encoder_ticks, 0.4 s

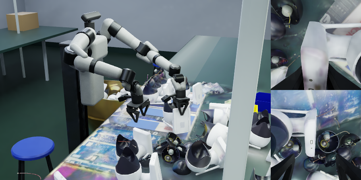R joints -51 71 -48 -90 -41 -63 -47, 407 -325 212, 6 15 -99, 28 94 16, 63. L joints -56 0 -53 -51 -39 -15 -70, 560 -60 146, 9 -13 -99, -60 78 -16, 27. Camera 860 -1660 869, -32 89 -34, 94 34 0
1467,2857,1497,1023,1584,1328,1518,63,1415,2047,1447,1472,1601,1872,1254,27

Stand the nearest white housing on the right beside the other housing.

1467,2857,1497,1023,1584,1328,1518,64,1406,2058,1440,1455,1613,1883,1251,0
